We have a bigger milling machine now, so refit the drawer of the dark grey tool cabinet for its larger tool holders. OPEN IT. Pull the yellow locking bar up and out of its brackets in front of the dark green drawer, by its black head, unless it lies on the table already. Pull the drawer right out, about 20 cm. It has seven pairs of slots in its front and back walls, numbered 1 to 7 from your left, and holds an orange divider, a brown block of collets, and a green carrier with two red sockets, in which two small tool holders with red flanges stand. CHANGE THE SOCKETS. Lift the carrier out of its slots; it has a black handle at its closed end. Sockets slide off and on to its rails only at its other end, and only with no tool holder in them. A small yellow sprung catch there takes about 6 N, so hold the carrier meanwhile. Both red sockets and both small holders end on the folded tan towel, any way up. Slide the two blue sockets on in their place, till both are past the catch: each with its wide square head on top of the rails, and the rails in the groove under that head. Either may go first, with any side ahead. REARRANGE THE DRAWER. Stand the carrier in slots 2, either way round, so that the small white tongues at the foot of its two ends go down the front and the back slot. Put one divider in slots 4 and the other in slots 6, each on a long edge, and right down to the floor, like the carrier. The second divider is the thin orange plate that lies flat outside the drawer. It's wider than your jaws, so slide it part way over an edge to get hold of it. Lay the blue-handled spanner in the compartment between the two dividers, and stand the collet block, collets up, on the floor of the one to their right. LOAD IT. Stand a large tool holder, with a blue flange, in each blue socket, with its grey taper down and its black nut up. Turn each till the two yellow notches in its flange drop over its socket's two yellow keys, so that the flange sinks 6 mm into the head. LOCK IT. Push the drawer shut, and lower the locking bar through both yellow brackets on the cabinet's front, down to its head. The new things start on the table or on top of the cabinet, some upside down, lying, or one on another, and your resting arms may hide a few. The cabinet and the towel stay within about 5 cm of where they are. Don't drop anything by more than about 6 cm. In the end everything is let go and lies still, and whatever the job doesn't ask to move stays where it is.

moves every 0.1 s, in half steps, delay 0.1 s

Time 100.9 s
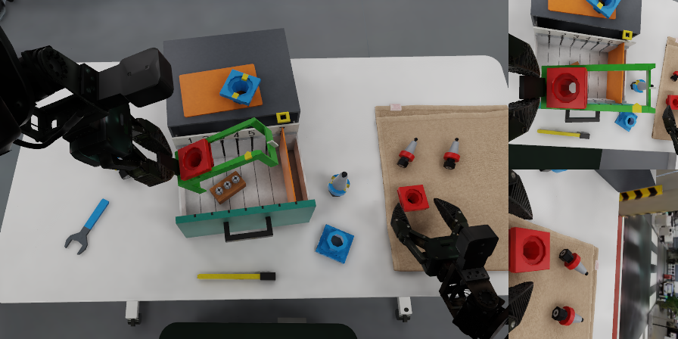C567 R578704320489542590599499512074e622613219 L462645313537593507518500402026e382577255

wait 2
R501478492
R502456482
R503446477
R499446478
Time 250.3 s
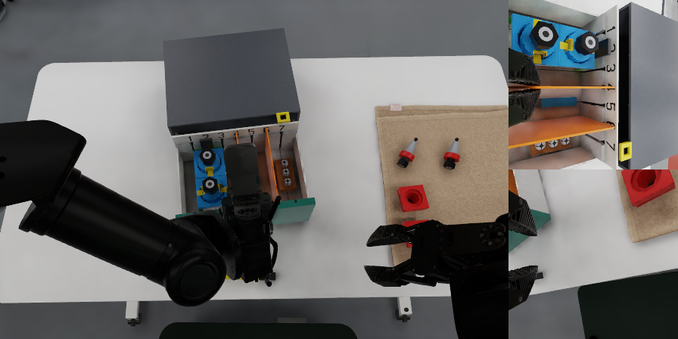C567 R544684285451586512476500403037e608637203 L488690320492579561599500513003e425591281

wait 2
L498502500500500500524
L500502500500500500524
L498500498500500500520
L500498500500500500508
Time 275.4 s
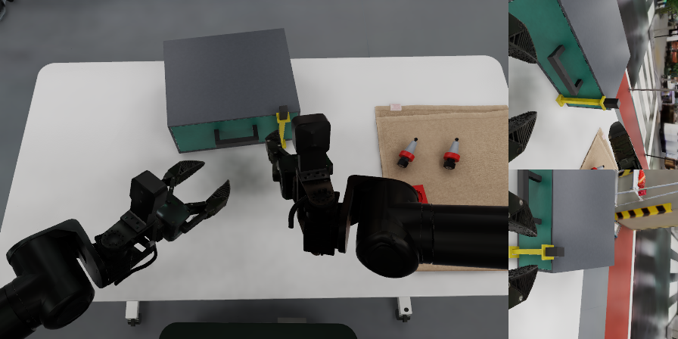C567 R510671342489553584599500513036e595607266 L476686328555542572579500439059e381632224

done
